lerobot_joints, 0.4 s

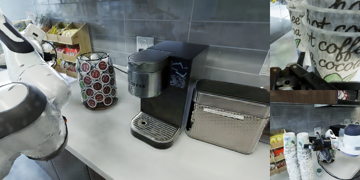R joints 124 -92 -71 -145 20 198 -100, 481 383 377, 30 94 17, -95 30 0, 88. Camera 175 -558 474, 70 53 -48, 59 -80 -2
{"j1.pos": 124.4, "j2.pos": -91.8, "j3.pos": -70.9, "j4.pos": -145.4, "j5.pos": 19.7, "j6.pos": 198.3, "j7.pos": -100.1, "grip.pos": 99}

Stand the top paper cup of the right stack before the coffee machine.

{"j1.pos": 124.4, "j2.pos": -91.8, "j3.pos": -70.9, "j4.pos": -145.4, "j5.pos": 19.7, "j6.pos": 198.3, "j7.pos": -100.1, "grip.pos": 80}
